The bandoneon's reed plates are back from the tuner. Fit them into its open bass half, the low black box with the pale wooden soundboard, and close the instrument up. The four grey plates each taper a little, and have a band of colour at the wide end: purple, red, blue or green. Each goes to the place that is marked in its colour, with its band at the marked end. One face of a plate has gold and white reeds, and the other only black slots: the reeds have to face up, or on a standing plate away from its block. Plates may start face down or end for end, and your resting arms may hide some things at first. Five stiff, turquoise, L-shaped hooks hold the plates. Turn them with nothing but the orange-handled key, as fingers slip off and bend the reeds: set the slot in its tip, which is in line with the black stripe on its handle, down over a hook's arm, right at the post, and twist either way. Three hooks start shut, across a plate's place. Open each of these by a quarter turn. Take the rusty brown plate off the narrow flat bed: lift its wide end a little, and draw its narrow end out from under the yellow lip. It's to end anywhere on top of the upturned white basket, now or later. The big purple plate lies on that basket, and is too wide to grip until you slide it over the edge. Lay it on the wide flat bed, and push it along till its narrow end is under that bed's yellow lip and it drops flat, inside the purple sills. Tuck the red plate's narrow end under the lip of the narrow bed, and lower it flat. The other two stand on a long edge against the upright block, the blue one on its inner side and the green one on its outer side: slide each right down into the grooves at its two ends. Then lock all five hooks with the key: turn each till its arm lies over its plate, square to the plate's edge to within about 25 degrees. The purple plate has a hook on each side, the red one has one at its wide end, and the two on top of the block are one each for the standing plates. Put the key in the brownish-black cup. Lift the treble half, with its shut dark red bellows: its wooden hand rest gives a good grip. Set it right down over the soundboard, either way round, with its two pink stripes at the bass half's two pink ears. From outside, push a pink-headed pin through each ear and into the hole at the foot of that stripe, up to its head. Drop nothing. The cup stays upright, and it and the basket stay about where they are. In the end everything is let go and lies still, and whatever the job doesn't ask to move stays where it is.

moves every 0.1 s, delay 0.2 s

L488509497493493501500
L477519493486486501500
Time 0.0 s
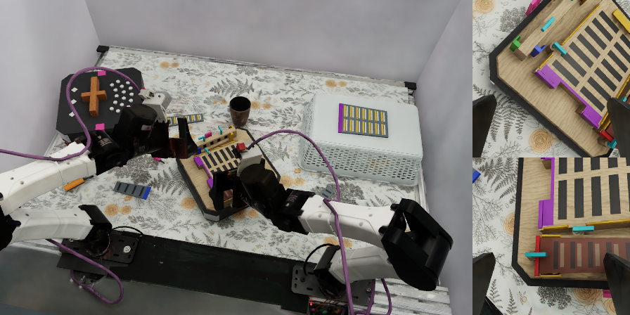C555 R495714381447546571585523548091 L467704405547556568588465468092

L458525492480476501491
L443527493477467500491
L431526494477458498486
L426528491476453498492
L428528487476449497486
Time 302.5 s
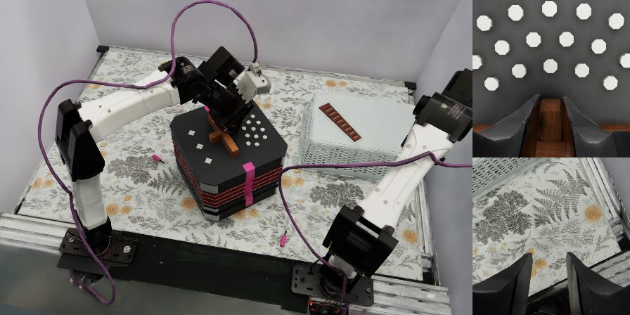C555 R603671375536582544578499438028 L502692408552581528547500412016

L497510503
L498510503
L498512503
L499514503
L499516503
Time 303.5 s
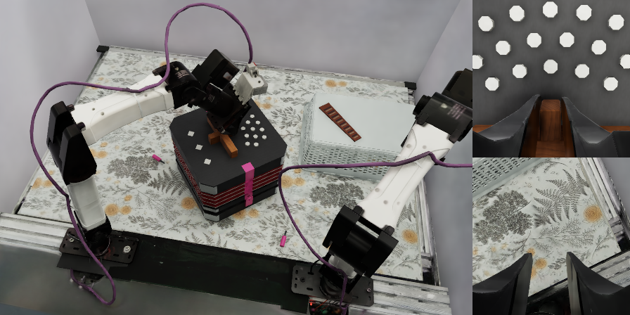C555 R603671375536582544578499438028 L502692408555578530548500412016

L498519503
L498519502
L497518502499499503490
L496518501499499504490
L495517500498499504490
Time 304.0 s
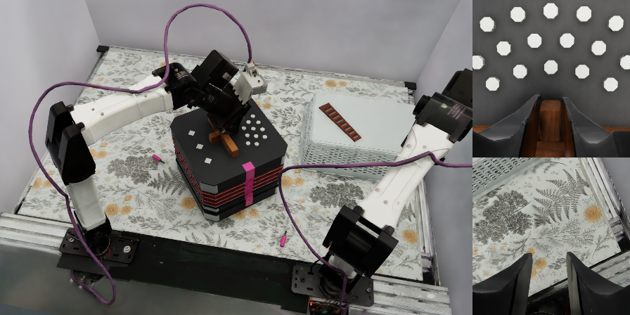C555 R603671375536582544578499438028 L503692409556577530548500412016

L494517498498499505490
L494516497498499505490
L493515496497500506490
L493515496497500506490
L493515496497500506490
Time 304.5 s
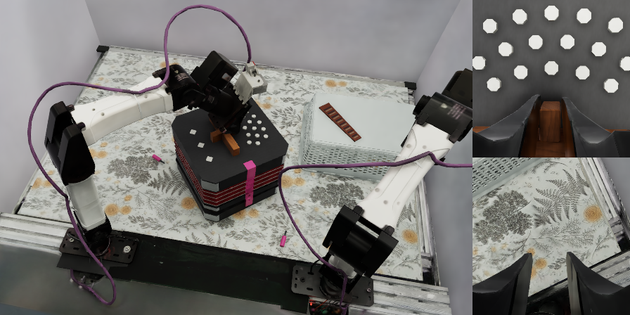C555 R603671375536582544578499438028 L503693410557576532548500412016

L493515496497500506490
L493515496497500506490
L493515496497500506490
L493515496497500506490
L493515496497500506490
L493515496497500506490
L494513496497500505490
L495511496498500504490
L497507498499500503490
L498503499500500501490
L498500499500500500490
L497499499501500499490
L495498498501500498490
L494498497502500497490
L494497497502500497490
L494497498
L496498499
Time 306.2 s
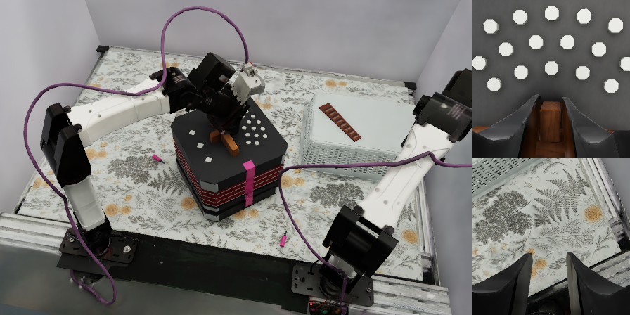C555 R603671375536582544578499438028 L502693410560573533548500412016

L497498499
L497498499
L497498499
L497498499
L497498499
L497498499
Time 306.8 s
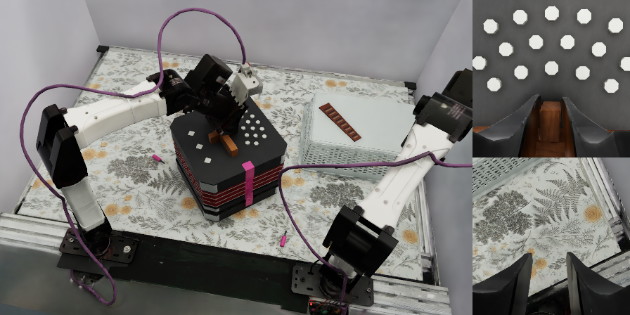C555 R603671375536582544578499438028 L502693410560573533548500412016

L497498499
L497498499
L497498499
L497498499
L497498500
L498498499
L498498499
L498499499
L497498500
L497498501
L497498501500499499490
L498498502
L499499501
L500499502
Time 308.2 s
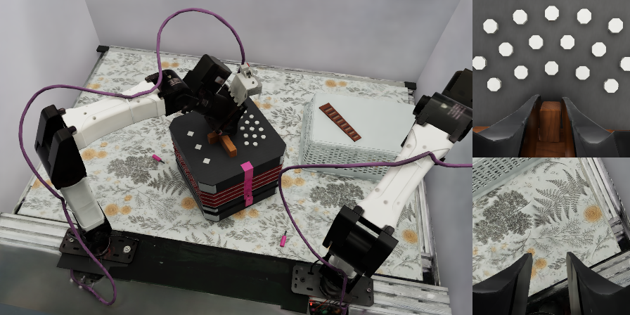C555 R603671375536582544578499438028 L501692409560573533548500412016

L502500501
L503501500502500499490
L504502499
L504503499503499500490
L504505501503499501490
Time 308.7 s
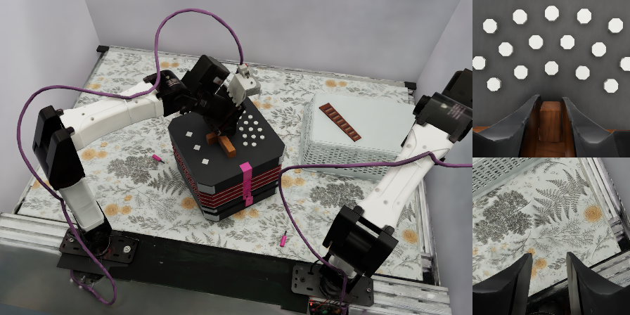C555 R603671375536582544578499438028 L501692409560572533548500412016

L505506501503499501490
L505508501
L505510501
L505512501
L506515501
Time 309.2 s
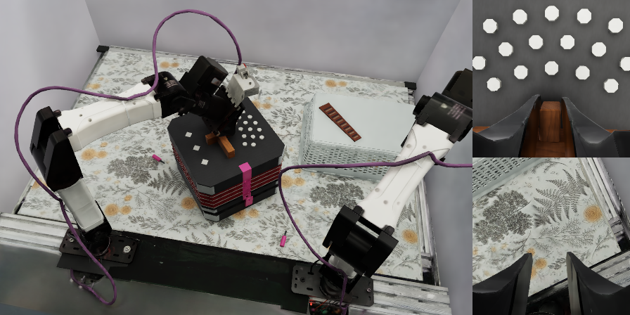C555 R603671375536582544578499438028 L500692408561572534548500412016

L506516502
L507517502
L507517502501499503490
L508516502501499503490
L507516501501499503490
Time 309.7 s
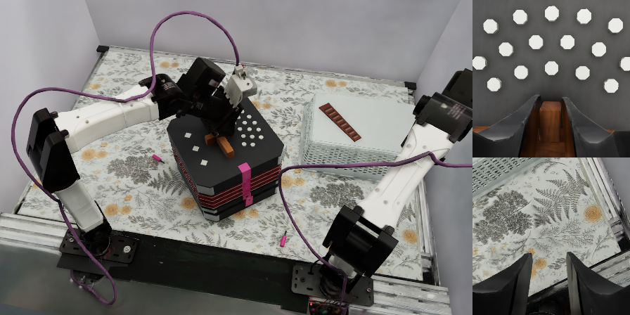C555 R603671375536582544578499438028 L500692408562571535548501413017

L507516501501499503490
L507516501501499503490
L507515501
L507514500
L507514499
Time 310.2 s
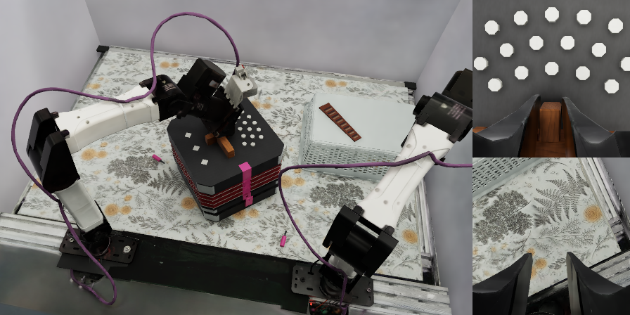C555 R603671375536582544578499438028 L500693409561570536549502413017

L506514499
L506514499
L506514499
L506514499498501502490
L506514499498501502490
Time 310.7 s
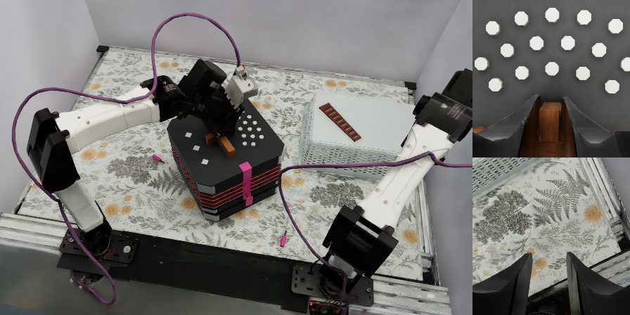C555 R603671375536582544578499438028 L500693409561570537549503413017

L506514499498501502490
L506514499498501502490
L506514499498501502490
L504512500
L503510501499500502490
L502506501
L501503502500499501490
L500500502500499500490
L500498501499500499490
L502498501499500498490
L503498501498501497490
L503498501499501497490
L503498501498501496490
L503497501498501496490
L503497501499501496490
L504497501499501497490
L504497501499501497490
L504497501499501497490
L504497500499501497490
L504496500
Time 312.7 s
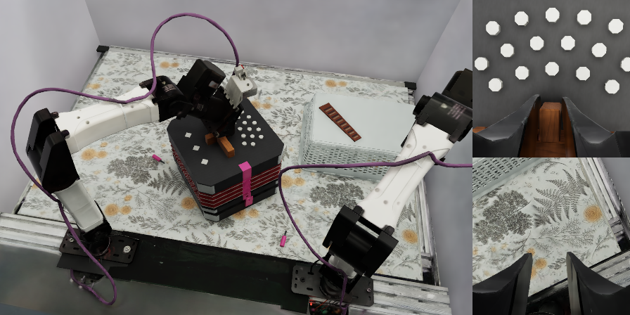C555 R603671375536582544578499438028 L500693409562570536549502413017

L504496500
L504496500
L504496500
L504496500
L504496500
L504496500
L504496500
L503496500
L503495500
L503495501
L503493501
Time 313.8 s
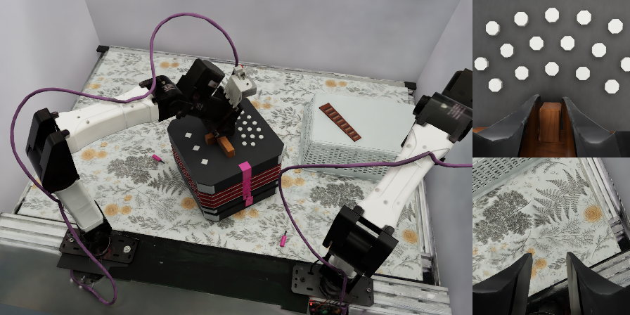C555 R603671375536582544578499438028 L500693409563569535549501413017

L502491502
L501491503
L501490504
L500491505
L499491506
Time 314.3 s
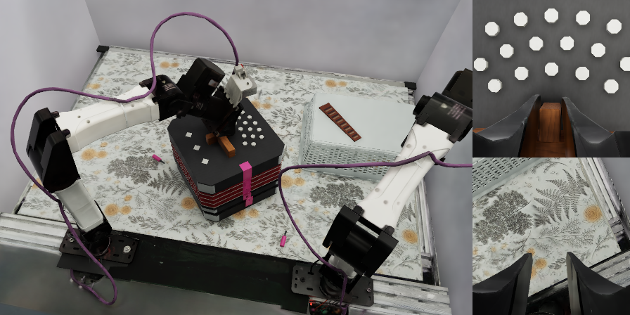C555 R603671375536582544578499438028 L501693409563569534548499412017

L498491506
L498491506
L498491506
L497491507503499500490
L498491506503499500490
